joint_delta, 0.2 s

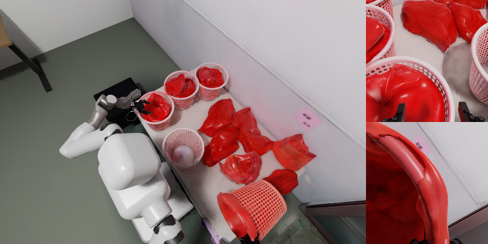R joints -51 21 56 -110 4 -37 35, 298 -480 613, 97 20 -11, 21 -59 78, 8. L joints 58 24 -57 -121 -25 21 -56, 259 445 525, 75 -30 -60, -39 -92 -3, 70. Camera 77 -215 1576, 26 37 -89, 81 -58 0

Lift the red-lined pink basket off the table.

R570500428518521547454492
